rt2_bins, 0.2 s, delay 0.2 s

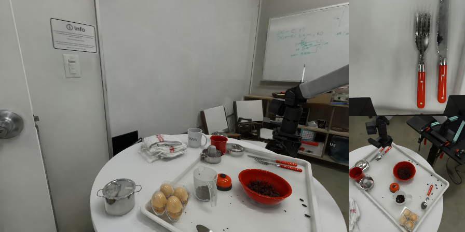R 377 -221 94, 8 3 -100, 21 -98 -2, 30. Camera 347 613 424, 61 -75 -25, -77 -64 1

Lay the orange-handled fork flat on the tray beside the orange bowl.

0 128 128 128 128 128 128 151
